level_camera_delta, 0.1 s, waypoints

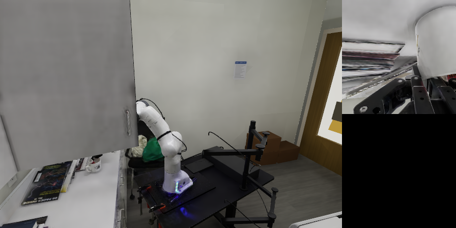R -651 777 1238, -57 62 -55, 64 -9 -77, 10. Camera 857, 0 29 96, 100 0 0

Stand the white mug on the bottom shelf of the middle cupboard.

R501474499500500499491
